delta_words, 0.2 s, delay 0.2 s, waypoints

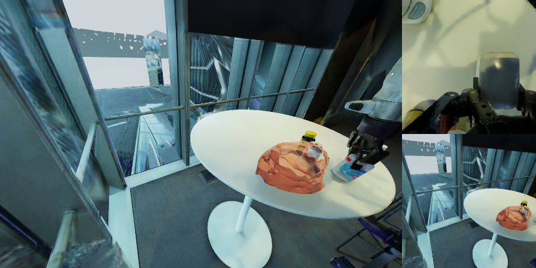R 532 305 357, 0 100 -2, -41 -2 -91, 41. Camera 383, 1 49 87, 100 -2 0

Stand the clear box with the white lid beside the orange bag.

R right 3 down 12 away 5 tipaway 1 close 39
